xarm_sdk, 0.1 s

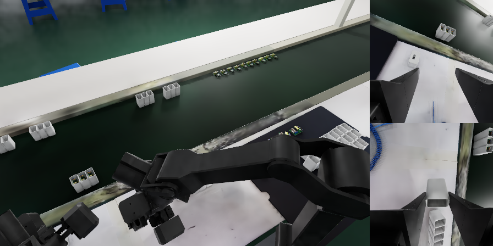R 266 31 104, 32 17 -93, 94 2 33, 33. L 290 230 123, 63 -14 -76, 19 -92 33, 60. Camera -14 82 689, 61 -33 -72, -48 -88 0
right.set_servo_cartesian([265.9, 31.1, 103.8, 160.3, -9.0, 94.5])
right.set_gripper_position(326)
left.set_servo_cartesian([289.7, 229.8, 123.2, 156.7, -33.6, 25.2])
left.set_gripper_position(588)

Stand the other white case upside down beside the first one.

right.set_servo_cartesian([268.8, 38.4, 107.4, 157.6, -18.4, 91.2])
right.set_gripper_position(278)
left.set_servo_cartesian([292.1, 220.3, 133.3, 154.6, -28.0, 28.4])
left.set_gripper_position(593)
